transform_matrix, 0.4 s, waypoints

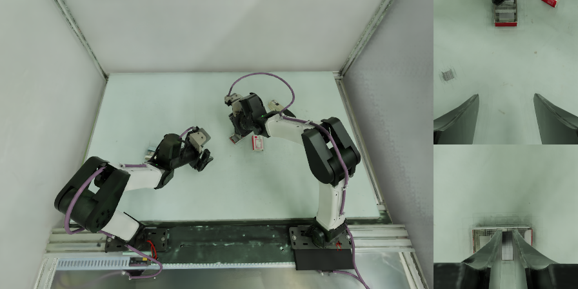R 420 -51 35, 51 40 -76, 62 -79 0, 12. L 303 77 63, 56 -72 -42, -79 -61 0, 59. Camera -104 35 867, 48 0 -88, -1 -100 -1
right matrix: 0.596 0.619 0.511 0.420 0.473 -0.785 0.399 -0.051 0.649 0.004 -0.761 0.035; gripper: 0.012
left matrix: 0.258 -0.790 0.556 0.303 -0.332 -0.613 -0.717 0.077 0.907 0.000 -0.421 0.063; gripper: 0.059

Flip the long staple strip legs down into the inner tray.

right matrix: 0.599 0.628 0.497 0.419 0.481 -0.779 0.403 -0.051 0.640 -0.002 -0.768 0.027; gripper: 0.008
left matrix: 0.258 -0.790 0.556 0.304 -0.332 -0.613 -0.717 0.077 0.907 0.000 -0.421 0.064; gripper: 0.060
